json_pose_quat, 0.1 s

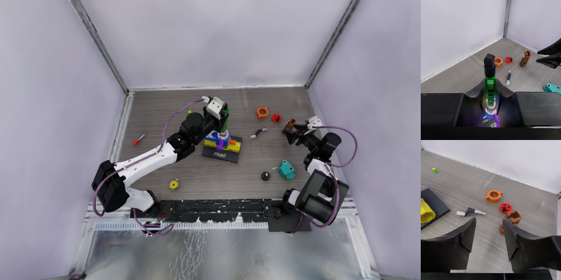R 330 -343 165, 89 46 -9, 46 -88 7, 54. L 321 -31 305, 75 -65 -6, -66 -75 -3, 16. Camera -164 11 956, 49 2 -87, -1 -100 -3
{"right": {"position": [0.330, -0.343, 0.165], "rotation": [0.136, -0.710, -0.199, -0.662], "gripper": 0.054}, "left": {"position": [0.321, -0.031, 0.305], "rotation": [0.230, 0.678, -0.264, 0.646], "gripper": 0.016}}

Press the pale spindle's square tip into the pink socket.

{"right": {"position": [0.327, -0.364, 0.140], "rotation": [0.125, -0.733, -0.202, -0.637], "gripper": 0.060}, "left": {"position": [0.325, -0.024, 0.298], "rotation": [0.195, 0.695, -0.213, 0.659], "gripper": 0.000}}
